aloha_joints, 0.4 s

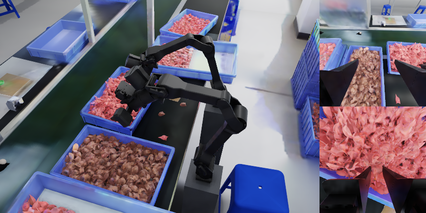R joints 18 110 84 -44 1 -3, 417 -92 88, 34 10 -94, 35 -94 3, 21. L joints 0 70 74 -44 0 -1, 355 232 283, 76 0 -65, 1 -100 1, 86. Camera -9 869 968, 22 -70 -68, -96 -29 -1
[0.007, 1.230, 1.295, -0.768, 0.002, -0.012, 1.00, 0.321, 1.916, 1.473, -0.769, 0.010, -0.044, 0.25]

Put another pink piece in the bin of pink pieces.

[0.007, 1.230, 1.295, -0.768, 0.002, -0.012, 1.00, 0.318, 1.912, 1.473, -0.770, 0.013, -0.043, 0.49]
